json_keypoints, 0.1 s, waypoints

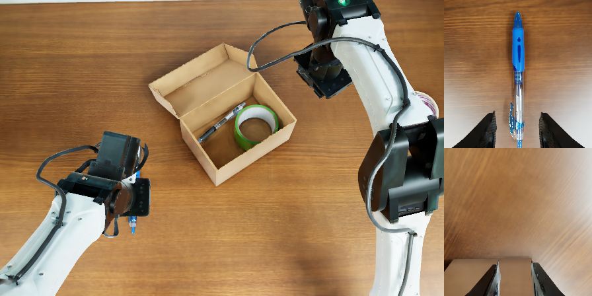R 453 -177 123, 5 -7 -100, -86 -51 -1, 23. L 259 193 66, 26 -1 -97, -2 -100 0, 31. Camera 30 33 916, 36 -2 -93, -3 -100 1
{"right": {"points": [446.8, -168.7, 243.0, 471.7, -166.0, 123.7, 434.5, -188.1, 123.3]}, "left": {"points": [228.0, 194.4, 181.9, 258.1, 167.9, 66.0, 259.3, 218.6, 65.8]}}

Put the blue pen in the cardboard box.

{"right": {"points": [443.8, -225.7, 249.6, 474.9, -220.2, 131.6, 436.0, -244.1, 129.1]}, "left": {"points": [230.3, 196.0, 163.1, 259.3, 169.6, 46.9, 260.7, 220.4, 46.8]}}
